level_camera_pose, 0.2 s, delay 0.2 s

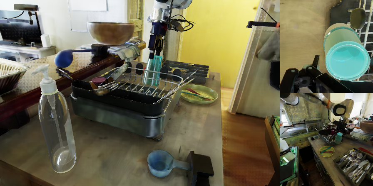R 75 214 808, -11 97 -21, -38 -24 -89, 84. Camera 373, 1 44 90, 100 -3 0
R519554452489597479462476411084

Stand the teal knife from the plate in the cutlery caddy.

R519553451489597478462476411084
